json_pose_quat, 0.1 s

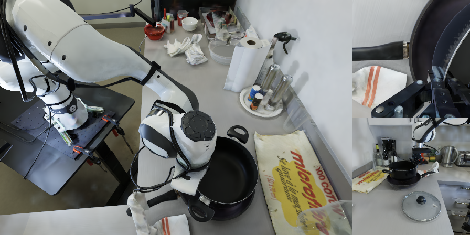R 681 -74 140, 1 0 -100, 63 77 0, 5. Camera 733 -277 778, -27 54 -80, 90 44 -1
{"arm": {"position": [0.681, -0.074, 0.140], "rotation": [0.003, 0.337, 0.942, -0.001], "gripper": 0.005}}

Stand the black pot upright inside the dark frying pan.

{"arm": {"position": [0.678, -0.072, 0.111], "rotation": [0.001, 0.336, 0.942, 0.000], "gripper": 0.000}}
